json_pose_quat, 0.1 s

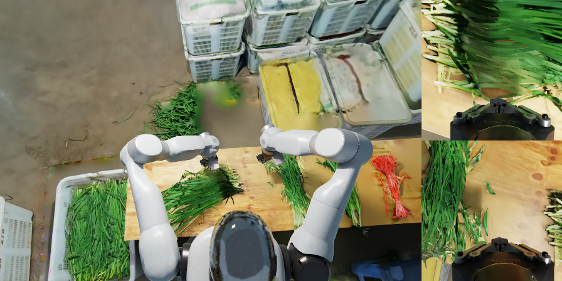R 450 -178 108, 0 0 -100, -35 94 0, 0. L 460 94 13, 1 0 -100, -39 92 0, 0. Camera 22 51 1371, 40 3 -92, 2 -100 -2
{"right": {"position": [0.450, -0.178, 0.108], "rotation": [0.002, 0.179, -0.984, 0.001], "gripper": 0.000}, "left": {"position": [0.460, 0.094, 0.013], "rotation": [0.006, -0.197, 0.980, 0.001], "gripper": 0.000}}

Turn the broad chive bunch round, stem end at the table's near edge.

{"right": {"position": [0.450, -0.179, 0.107]}, "left": {"position": [0.453, 0.091, 0.011], "rotation": [0.000, -0.193, 0.981, 0.000]}}
